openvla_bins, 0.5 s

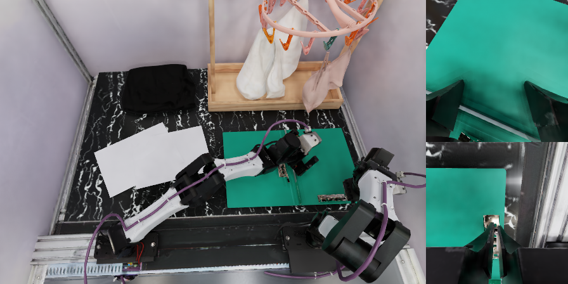R 471 187 862, 42 42 80, 4 87 -48, 6. L 342 50 966, 83 -12 55, 42 79 -45, 91. Camera 899, -1 -48 -88

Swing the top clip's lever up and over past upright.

128 128 128 128 128 128 0 128 128 128 128 128 128 255
